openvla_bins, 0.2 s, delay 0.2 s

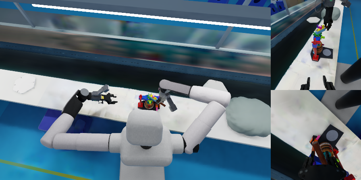R 205 103 1168, 2 48 88, -88 42 -21, 34. L -162 75 1160, 76 15 63, 21 86 -46, 40. Camera 1297, -2 -47 -88

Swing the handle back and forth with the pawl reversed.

96 141 122 130 151 171 119 128 128 128 128 128 128 146
